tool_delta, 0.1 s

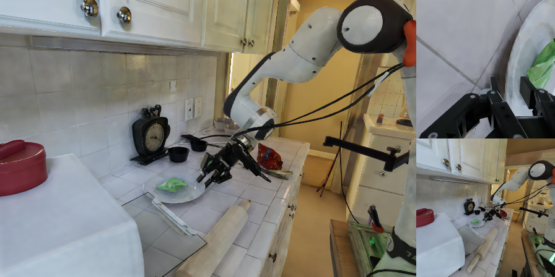R 5 427 811, -66 71 -24, -67 -71 -24, 31. Camera 455, 2 31 95, 100 -6 0

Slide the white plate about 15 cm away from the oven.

R500500500500500500497
